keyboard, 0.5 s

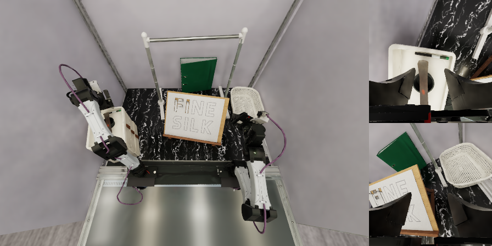R 318 674 430, 12 14 98, 89 42 -17, 85. L -489 639 488, -26 80 54, 91 2 41, 69. Camera 959, -2 86 51, 100 2 0

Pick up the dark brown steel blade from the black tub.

L> a11 f2 s6 k2 q1 x1
